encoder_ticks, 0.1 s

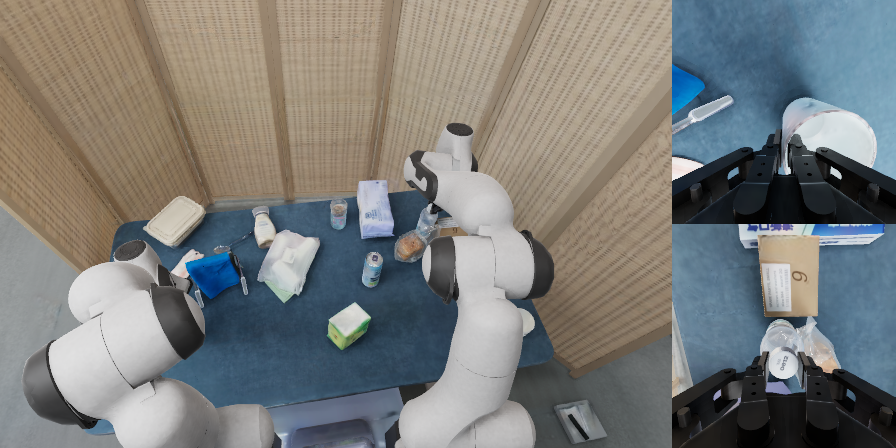R joints -4 29 -6 -95 3 124 34, 669 -353 175, 0 -1 -100, -100 -1 0, 28. L joints 7 1 22 -151 4 148 85, 359 457 95, -8 1 -100, -97 25 8, 5. Camera -92 18 1185, 57 -4 -82, -5 -100 1
2006,2382,1980,962,2085,3463,2434,28,2132,2064,2293,334,2097,3737,3012,5

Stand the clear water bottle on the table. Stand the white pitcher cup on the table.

2007,2347,1978,985,2081,3406,2437,0,2136,1956,2291,338,2154,3630,2974,0
